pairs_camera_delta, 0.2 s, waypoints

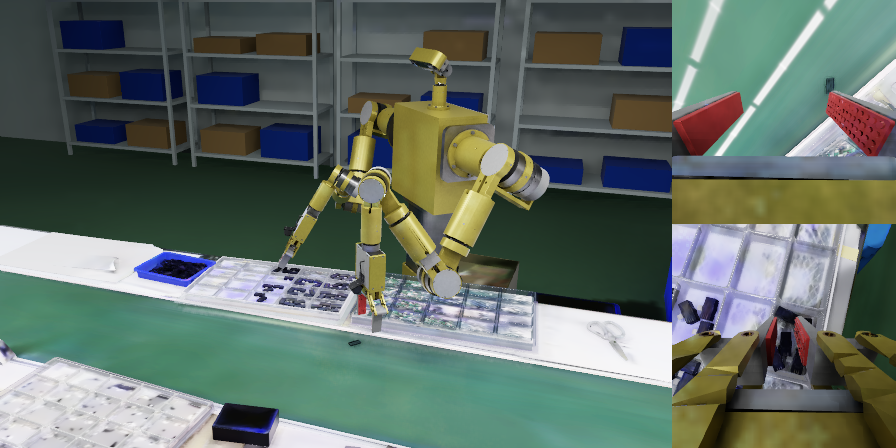R -174 124 2030, -50 81 32, 4 -34 94, 20. L 82 246 1534, 0 94 35, -34 -33 88, 83. Camera 870, 0 -94 -34

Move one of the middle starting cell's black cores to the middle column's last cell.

R: position x=+1 y=+3 z=+1 rotation rx=+0.0 ry=+0.1 rz=+0.1 grip=+1 | L: position x=+0 y=+0 z=+0 rotation rx=+0.0 ry=+0.1 rz=+0.0
